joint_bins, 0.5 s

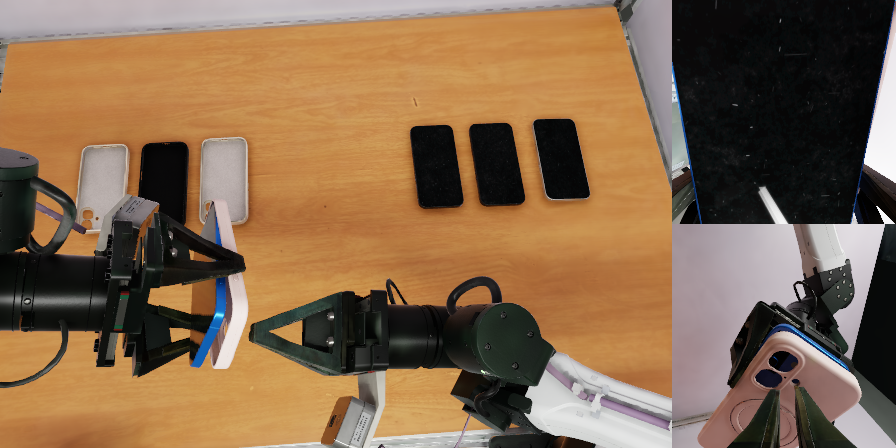R joints 57 72 32 60 -30 -83, 139 48 347, 4 95 30, -6 -30 95, 9. L joints -20 67 81 -69 58 -71, 169 90 359, 0 -89 -45, 51 -39 77, 75. Camera 58 -6 816, 35 -2 -94, -7 -100 -1

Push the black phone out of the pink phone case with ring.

129 101 103 101 190 135 255 102 116 72 223 70 84 167
